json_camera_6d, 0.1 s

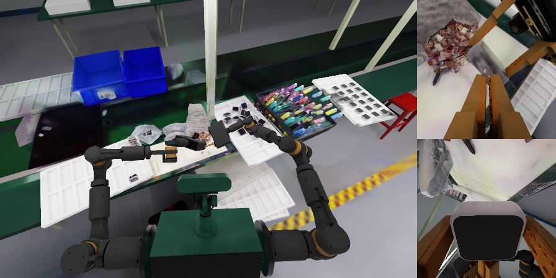R -21 18 1122, -86 43 27, 39 90 -19, 47. L -53 23 1074, 40 2 91, 88 28 -39, 2. Camera 1001, 0 -62 -79
{"right": {"position": [-0.021, 0.018, 1.122], "rotation": [0.327, 0.061, 0.943, 0.390, 0.900, -0.193], "gripper": 0.047}, "left": {"position": [-0.053, 0.023, 1.074], "rotation": [0.261, -0.961, -0.091, 0.877, 0.276, -0.394], "gripper": 0.002}}

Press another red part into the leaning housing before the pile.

{"right": {"position": [-0.024, 0.019, 1.120], "rotation": [0.322, 0.057, 0.945, 0.399, 0.897, -0.190], "gripper": 0.035}, "left": {"position": [-0.051, 0.023, 1.079], "rotation": [0.263, -0.961, -0.089, 0.876, 0.277, -0.395], "gripper": 0.039}}
